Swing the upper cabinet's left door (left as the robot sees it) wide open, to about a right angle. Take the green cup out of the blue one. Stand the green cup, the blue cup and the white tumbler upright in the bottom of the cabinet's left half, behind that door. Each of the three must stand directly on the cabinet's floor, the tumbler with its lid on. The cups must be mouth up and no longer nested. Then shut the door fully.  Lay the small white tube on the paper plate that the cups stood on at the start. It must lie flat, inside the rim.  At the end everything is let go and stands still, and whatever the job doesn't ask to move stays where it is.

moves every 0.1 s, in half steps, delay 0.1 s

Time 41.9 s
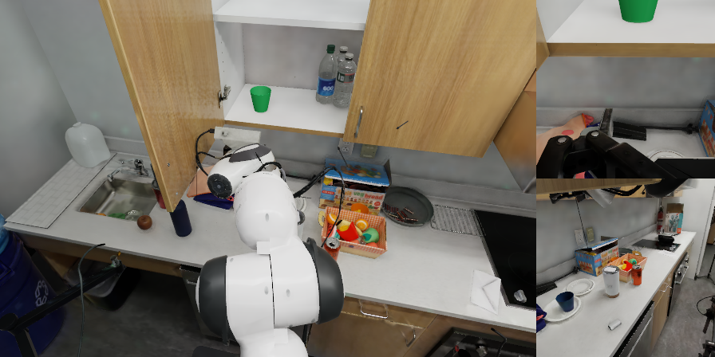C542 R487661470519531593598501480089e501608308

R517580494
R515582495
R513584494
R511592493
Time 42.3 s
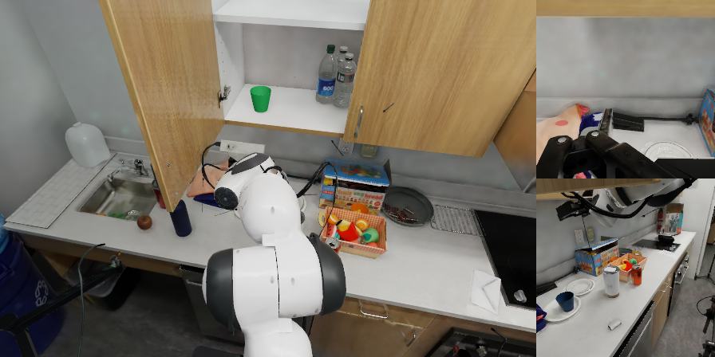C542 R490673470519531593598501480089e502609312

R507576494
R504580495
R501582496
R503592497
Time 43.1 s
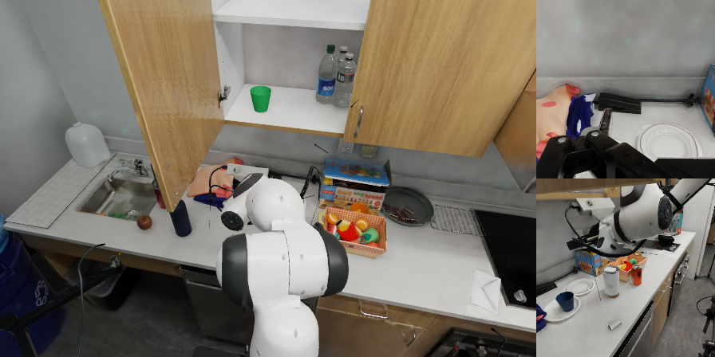C542 R492697471521532592597500478088e506614322

R487574500
R486578503503506499500
R483578506503508499500
R479584509503508497500
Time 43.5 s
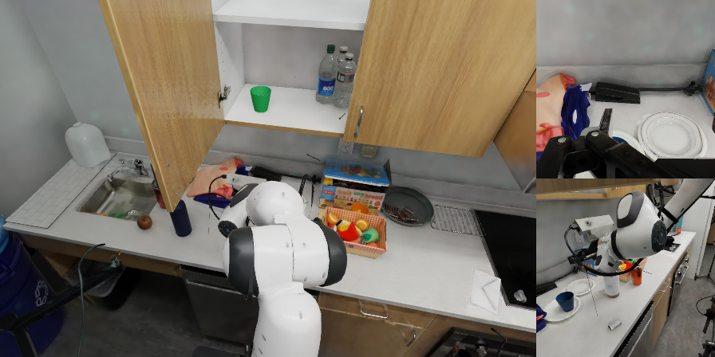C542 R491709472524532592597500474088e507618329

R479570509503506499500
R475572514503508499500
R473572520503512499500e487544557
R469578525503514499500e483554564
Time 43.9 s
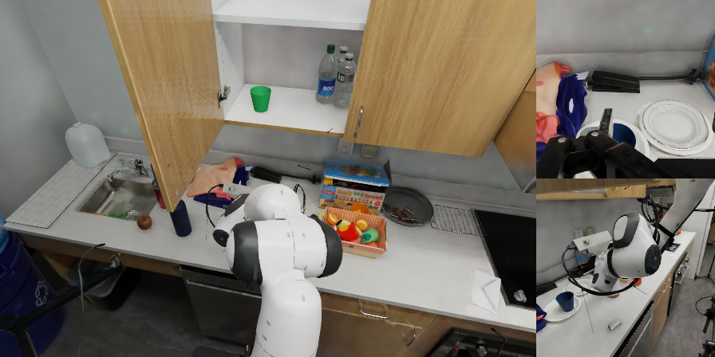C542 R488721473528532591596499471088e507623337

R473566520502512501500
R473570522502514501500
R476572523502516501500
R476580525500518500500
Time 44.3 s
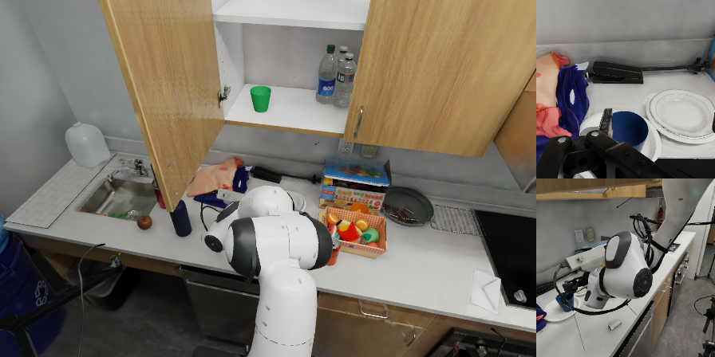C542 R483732476532531589594500466088e505630345

R479568522500514500500
R479570522500514500500
R483566523499514497500
R483562523499516497500
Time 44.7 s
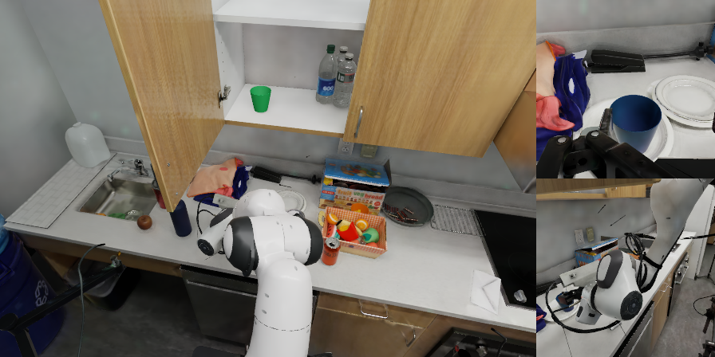C542 R479741478536531588592501461088e502638351

R483556522499514497500
R485544518499512497500
R491536514500510496500
R496526511500510496500
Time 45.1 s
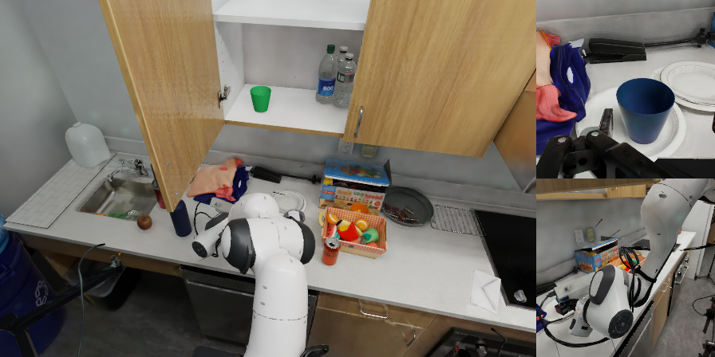C542 R476750480540531586590502457088e500646356

R497520509498508495500
R497516507498508495500
R497514507498508495500
R498512506498508495500
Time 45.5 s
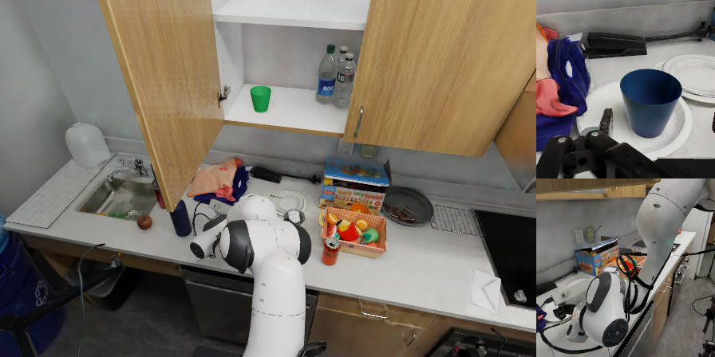C542 R475755482543531585589502455088e498651359

R498512506498506495500
R499510504498506495500
R501504503500506496500
R504500501500506496500
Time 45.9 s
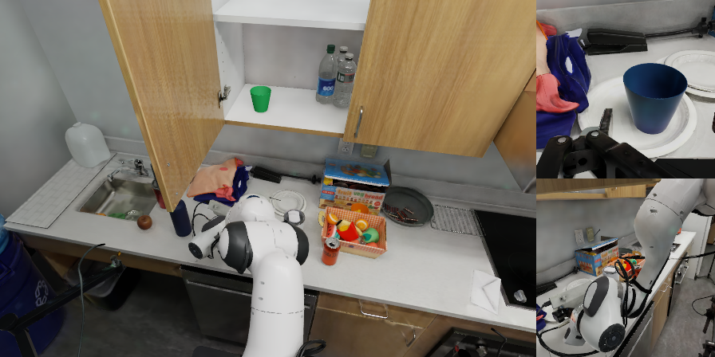C542 R474757482543531584589502454088e498653360

R504496500498504495500
R504494500498504495500
R505492498498504495500
R505492498498504495500
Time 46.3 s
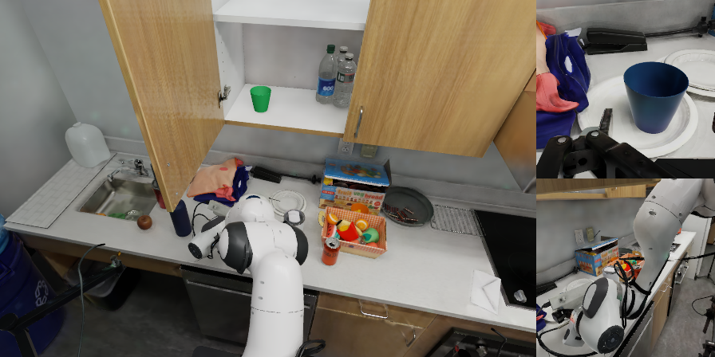C542 R474757483544531584588501453088e497654360

R503494499
R501494498
hold
hold
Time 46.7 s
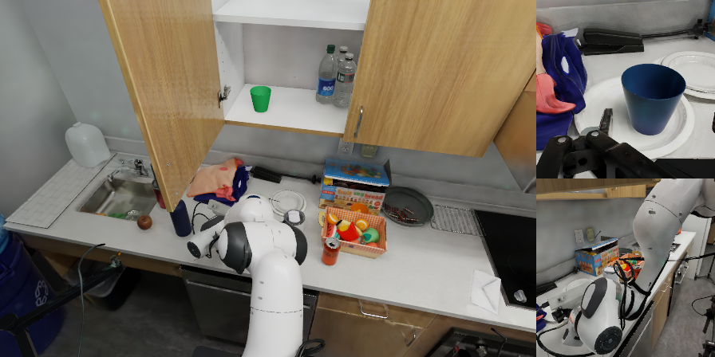C542 R474757483546531583588499452088e497654360

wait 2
R511514521
R523528547
R525534552
R529538564
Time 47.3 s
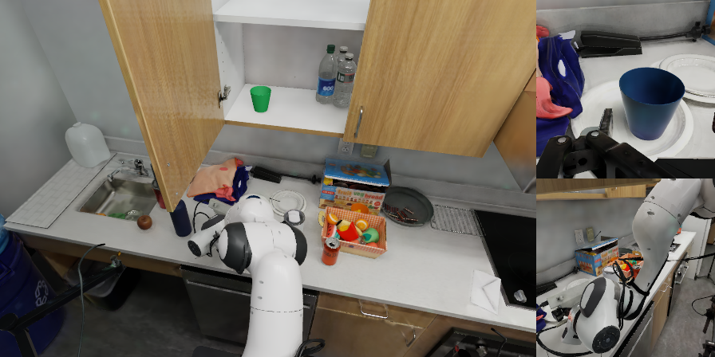C542 R477757486548530583587499450088e497656361

R524534569
R517526562499494504500
R514518559500492504500
R512516554500492504500
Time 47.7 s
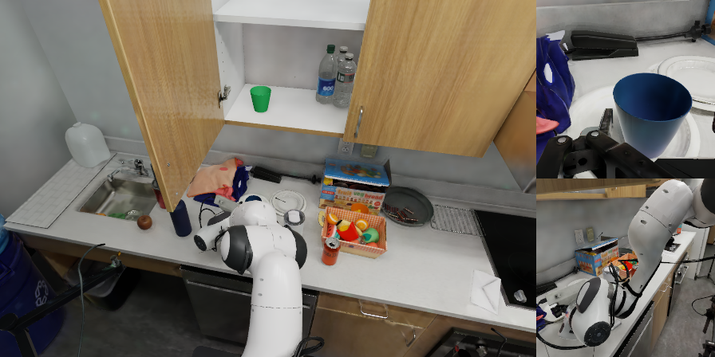C542 R482760493549530582586499449088e498662363

R512514549499492502500
R508514541499492502500
R506514536499492502500
R505514532499492504500
